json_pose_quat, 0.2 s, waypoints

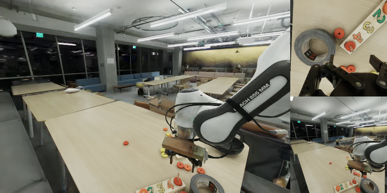R 396 143 101, 0 0 -100, 96 26 0, 84. Camera 210 557 539, 67 -69 -27, -72 -70 -1
{"arm": {"position": [0.396, 0.143, 0.101], "rotation": [0.001, -0.607, -0.795, 0.000], "gripper": 0.084}}

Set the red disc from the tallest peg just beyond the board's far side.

{"arm": {"position": [0.404, 0.149, 0.096], "rotation": [0.000, -0.621, -0.784, 0.002]}}
